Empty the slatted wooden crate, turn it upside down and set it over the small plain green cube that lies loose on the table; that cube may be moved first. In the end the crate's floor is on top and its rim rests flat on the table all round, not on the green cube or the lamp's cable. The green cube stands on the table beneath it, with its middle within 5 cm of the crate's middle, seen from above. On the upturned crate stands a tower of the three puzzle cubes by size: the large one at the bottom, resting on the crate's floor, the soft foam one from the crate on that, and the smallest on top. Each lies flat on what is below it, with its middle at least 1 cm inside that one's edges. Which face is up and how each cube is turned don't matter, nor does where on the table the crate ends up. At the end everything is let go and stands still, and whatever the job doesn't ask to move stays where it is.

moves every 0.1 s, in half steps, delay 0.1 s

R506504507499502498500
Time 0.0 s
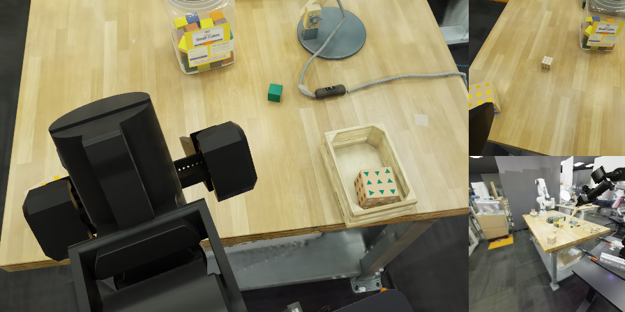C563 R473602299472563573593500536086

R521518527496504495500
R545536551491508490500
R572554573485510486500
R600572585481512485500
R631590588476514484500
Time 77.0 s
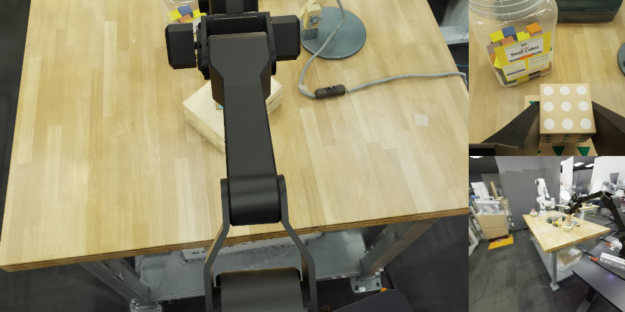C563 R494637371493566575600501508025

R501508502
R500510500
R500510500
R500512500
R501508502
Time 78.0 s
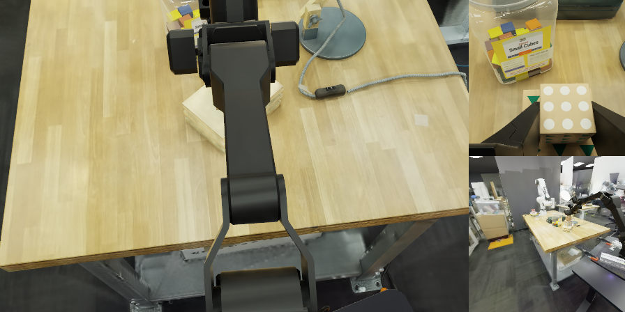C563 R494640371493565575600501508025

hold
R500500500502500499540
R500502500500500500540
R500502500499500498540
R500496500502500499531
R504470463500500500513
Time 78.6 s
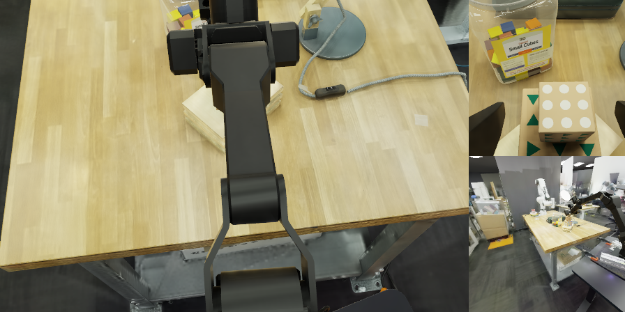C563 R494641371493565575600501508076

R507440425500500500505
R507424406
R507424406
R504458444
R503486480
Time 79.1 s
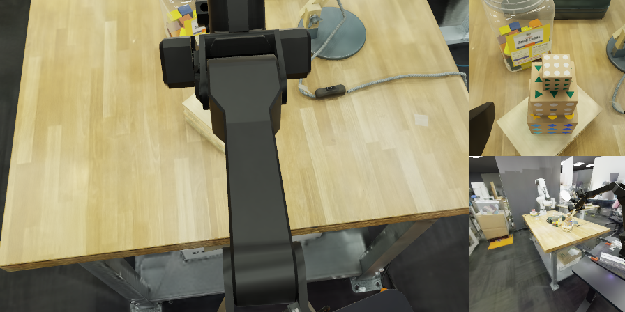C563 R496625354493565576600501508086

hold
hold
hold
hold
hold
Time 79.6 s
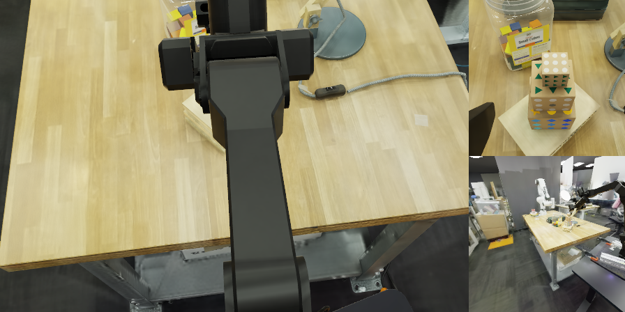C563 R496624353493565576600500508086

hold
hold
hold
hold
hold
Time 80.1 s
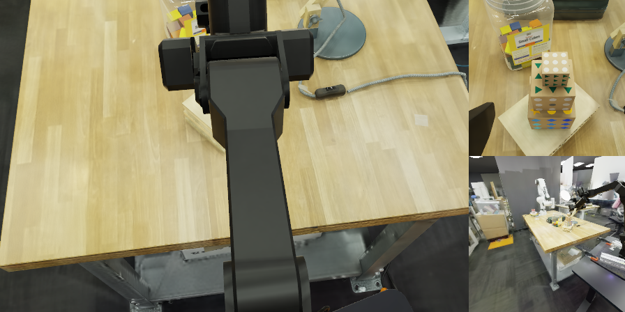C563 R496625353493565576600500508086

hold
hold
hold
hold
hold
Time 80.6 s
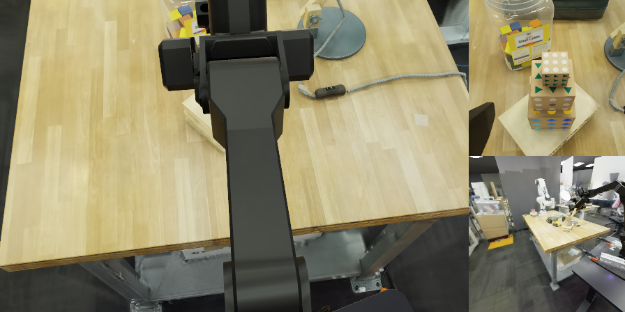C563 R496625353493565576600500508086

done
